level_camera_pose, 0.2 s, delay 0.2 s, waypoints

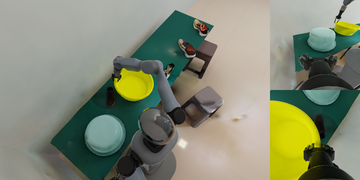R -196 1246 771, -22 98 0, -98 -22 2, 33. L -195 1264 -12, -38 59 71, 88 1 47, 103. Camera 1388, 0 88 48, 100 0 0
R451812443478598500402478502033 L451816247462559571588501547103

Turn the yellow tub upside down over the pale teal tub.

R456790443478598501403478503000 L451816247461559571588501548103
